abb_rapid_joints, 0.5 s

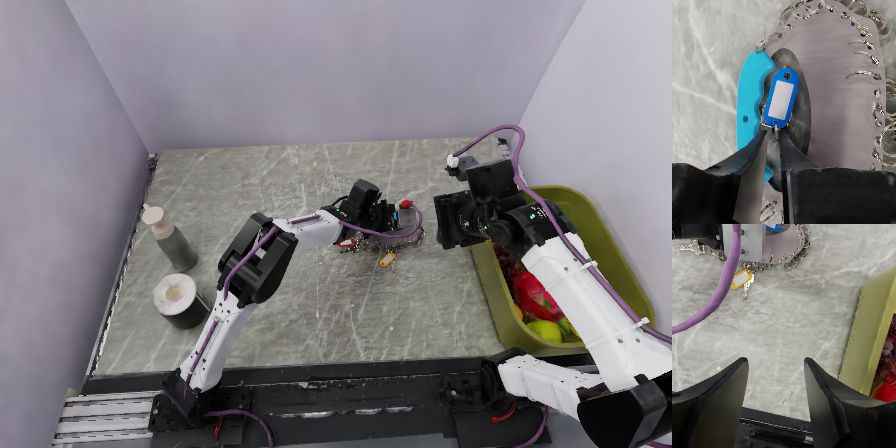R joints 16 64 67 -53 2 4, 267 -228 234, 63 15 -77, 22 -98 -1, 45. L joints -42 140 100 -1 15 45, 444 -129 21, 37 -70 -61, -90 -10 -43, 12. Camera -141 19 881, 57 -2 -82, -6 -100 -2
T_ROB_R: MoveAbsJ [16.3,64.3,66.9,-52.6,1.7,4.2], vmax, fine, tool0;
T_ROB_R: g_MoveTo 45.4;
T_ROB_L: MoveAbsJ [-42.5,139.5,100.1,-0.6,15.0,45.3], vmax, fine, tool0;
T_ROB_L: g_MoveTo 12.0;

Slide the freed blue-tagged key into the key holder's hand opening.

T_ROB_R: g_MoveTo 46.4;
T_ROB_L: MoveAbsJ [-42.2,136.8,97.9,-1.1,15.8,45.0], vmax, fine, tool0;
